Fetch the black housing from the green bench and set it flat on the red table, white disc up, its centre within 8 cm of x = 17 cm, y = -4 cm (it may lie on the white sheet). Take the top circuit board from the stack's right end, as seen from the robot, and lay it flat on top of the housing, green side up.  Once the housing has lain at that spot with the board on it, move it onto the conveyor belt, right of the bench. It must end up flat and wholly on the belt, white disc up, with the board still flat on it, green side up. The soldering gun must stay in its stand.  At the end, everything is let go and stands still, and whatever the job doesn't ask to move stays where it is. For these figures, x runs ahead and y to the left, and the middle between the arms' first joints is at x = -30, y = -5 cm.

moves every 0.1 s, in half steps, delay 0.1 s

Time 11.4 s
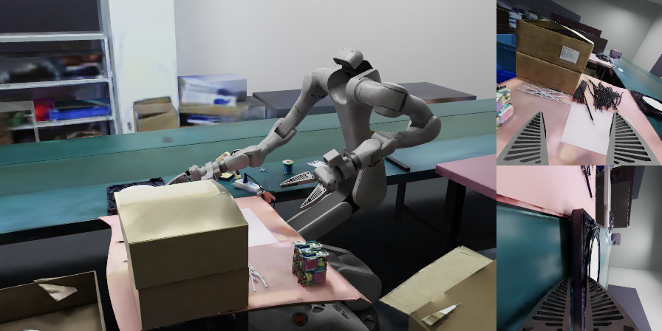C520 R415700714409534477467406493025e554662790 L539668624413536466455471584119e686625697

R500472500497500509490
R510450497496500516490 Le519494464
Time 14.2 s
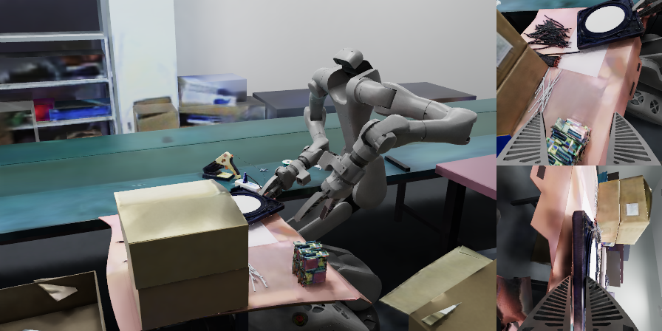C520 R517701694432534435474406477028e597645826 L551671583454587519575527561119e667588607

R501492503500500500512 L478518477486532493500
R509492510499500502507 L478516479488530493500
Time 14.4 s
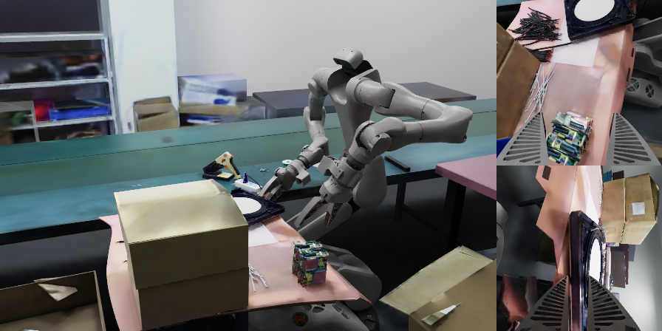C520 R517700694432535435474406477038e597645827 L552675579460590518582526552119e661586604

R518498515 L476514483488528493500e437468475
R518502515 L474508491491524497500e447470481
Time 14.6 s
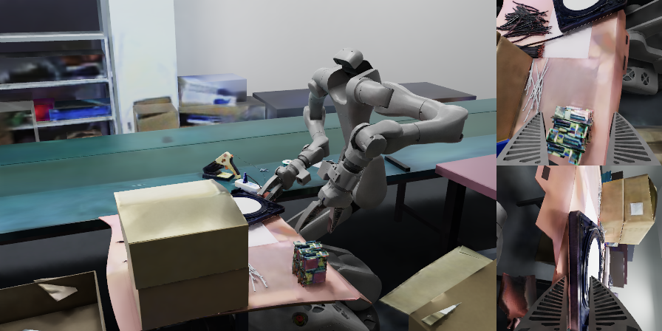C520 R518700696432534435475406477038e597643828 L553677575466593516588524542119e656583602

R515500512 L474514501495520496500
R508498507 L469500508497512501500
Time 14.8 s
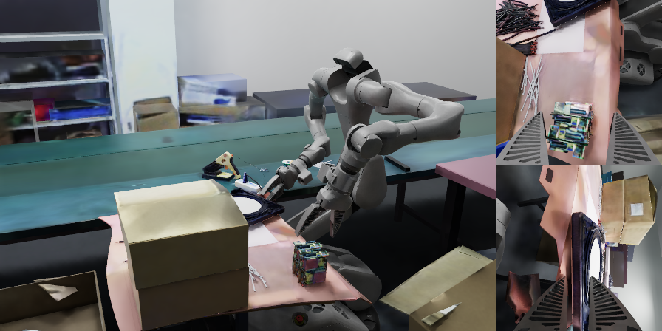C520 R519700697432534435475406477038e597643828 L553679573469594516590523538119e653582601

R506498502 L467492516501508504500
R504498501e511498500 L468490518502506507500
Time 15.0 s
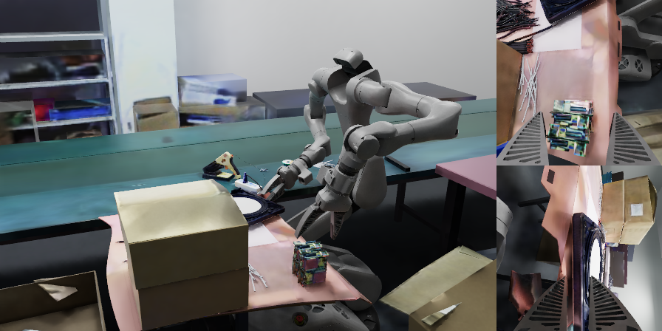C520 R519700697432534435475406477038e598642829 L553679573470594516590522537119e652582600

L468490518502504507500
R503498499 L468490518502504507500
